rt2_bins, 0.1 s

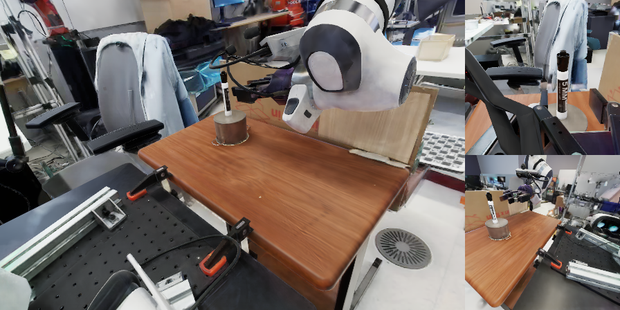R 581 90 159, -1 98 -18, 100 0 -1, 50. Camera 168 -351 356, 53 66 -54, 73 -67 -11

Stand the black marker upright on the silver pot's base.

0 128 125 130 128 128 128 110
